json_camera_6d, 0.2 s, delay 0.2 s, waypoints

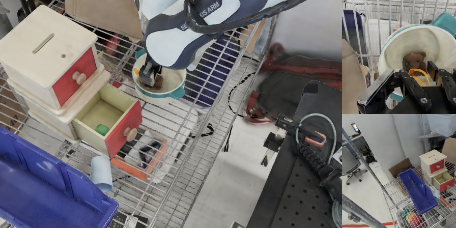R -41 -89 1009, -13 52 84, -39 75 -53, 44. Camera 864, 0 -50 -87
{"arm": {"position": [-0.041, -0.089, 1.009], "rotation": [0.911, 0.399, -0.103, -0.389, 0.754, -0.530], "gripper": 0.044}}

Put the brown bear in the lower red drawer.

{"arm": {"position": [-0.046, -0.079, 1.021], "rotation": [0.925, 0.375, -0.061, -0.346, 0.765, -0.543], "gripper": 0.045}}
